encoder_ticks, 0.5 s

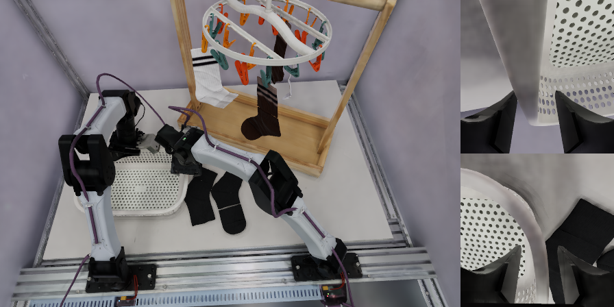R joints 53 136 121 -55 12 55, 318 115 59, 37 15 -92, -3 -98 -18, 45. L joints -3 131 112 -83 -13 88, 402 359 67, -17 23 -96, -98 3 18, 46. Camera -126 -29 888, 52 -1 -85, -5 -100 -2
2656,3594,3420,1421,2181,2675,45,2018,3537,3322,1108,1902,3054,46

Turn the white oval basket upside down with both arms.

2655,3591,3412,1426,2181,2674,7,2014,3549,3343,1088,1892,3053,0
